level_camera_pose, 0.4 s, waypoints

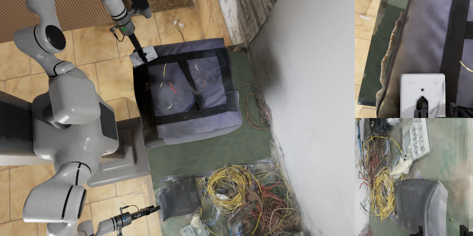R -119 1034 -243, 79 58 19, -56 82 -16, 62. L -149 718 446, 21 97 -15, 38 -22 -90, 43. Camera 1104, 0 97 23, 100 0 0
R470758189579558519444582484062 L463679361521597485538478410043

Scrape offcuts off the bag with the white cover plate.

R470759189579558519444582484062 L463683361521596484538477410043
